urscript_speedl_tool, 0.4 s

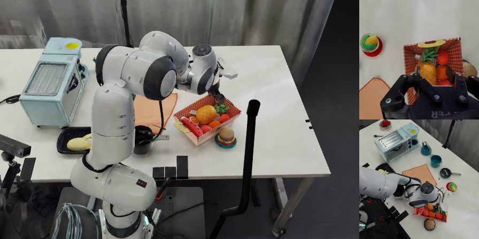R 164 1003 992, 24 95 22, 53 6 -85, 63. Camera 1157, 0 76 65, 100 0 0

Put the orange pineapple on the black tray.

speedl(in_tool([0.004, -0.001, 0.009, 0.01, -0.02, -0.04]), a=5)
rq_move(71)
